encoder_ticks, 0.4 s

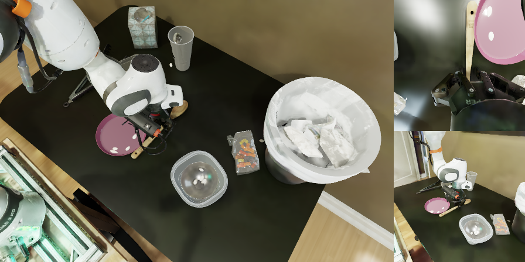R joints -3 36 -3 -132 8 167 -16, 498 -68 17, 0 0 -100, -3 100 0, 42. Camera 240 -453 852, 35 29 -89, 64 -77 0
2011,2455,2011,548,2138,3953,1871,42

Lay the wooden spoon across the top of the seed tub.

2010,2460,2011,552,2132,3955,1870,42
